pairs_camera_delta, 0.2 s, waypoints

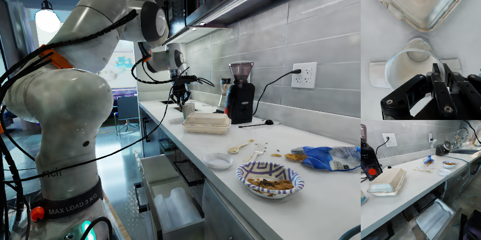R 8 -75 1100, 16 94 30, -92 25 -30, 7. Camera 290, -4 -97 -24

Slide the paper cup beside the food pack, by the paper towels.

position x=-13 y=+9 z=-33 rotation rx=-1.1 ry=-12.3 rz=-4.4 grip=+1
